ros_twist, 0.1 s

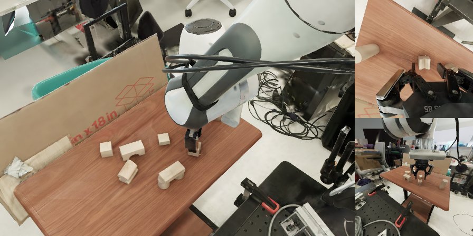R 514 -81 51, -1 1 -100, -53 85 1, 57. Camera 161 310 736, 49 -45 -75, -68 -73 0

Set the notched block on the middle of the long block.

twist: {linear: {x: -0.001, y: 0.002, z: -0.056}, angular: {x: 0.00, y: 0.00, z: 0.00}}
gripper: {position: 0.058}
